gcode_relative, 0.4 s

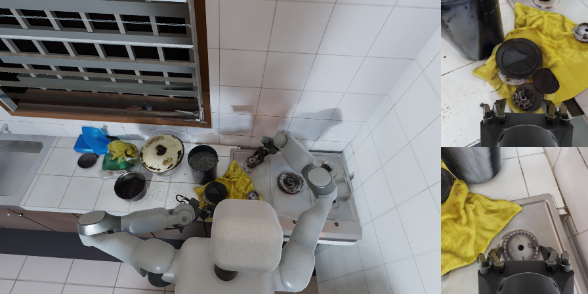R 660 -140 55, 8 42 -91, 98 -18 0, 74. L 332 126 71, 45 -22 -87, -44 -90 0, 67. Camera -112 8 1351, 55 4 -83, 6 -100 0

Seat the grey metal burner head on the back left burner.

T1 G91 G1 X-0.7 Y-1.5 Z-33.6 A0.0 B0.0 C0.0 S33.3
T2 G91 G1 X14.0 Y-8.7 Z-44.5 A-0.1 B-0.2 C-0.1 S66.7
